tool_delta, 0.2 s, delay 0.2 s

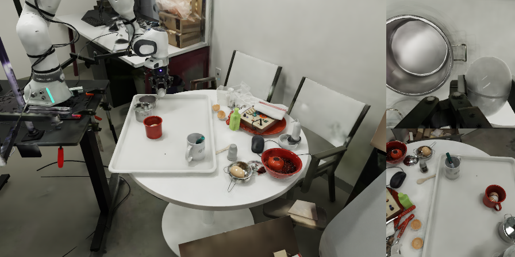R -175 734 1356, -3 100 -1, 100 3 9, 41. Camera 828, 0 59 81, 100 0 0

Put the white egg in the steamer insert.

R502449488497500484459
